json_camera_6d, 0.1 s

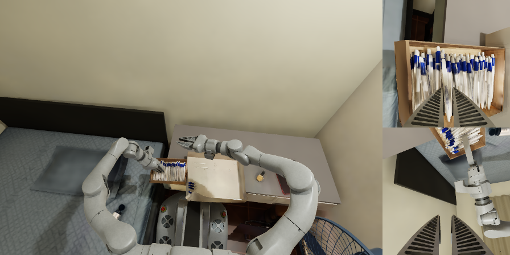R -64 80 1137, -85 -10 52, -45 65 -61, 22. L -200 298 1342, 41 53 74, 91 -23 -34, 17. Camera 1295, 1 -62 -78
{"right": {"position": [-0.064, 0.080, 1.137], "rotation": [0.281, 0.754, 0.594, -0.451, 0.650, -0.611], "gripper": 0.022}, "left": {"position": [-0.200, 0.298, 1.342], "rotation": [0.008, -0.817, 0.577, 0.913, -0.230, -0.337], "gripper": 0.017}}

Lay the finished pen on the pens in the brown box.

{"right": {"position": [-0.064, 0.080, 1.137], "rotation": [0.280, 0.753, 0.596, -0.451, 0.651, -0.610], "gripper": 0.024}, "left": {"position": [-0.201, 0.296, 1.339], "rotation": [0.009, -0.817, 0.576, 0.913, -0.229, -0.338], "gripper": 0.018}}
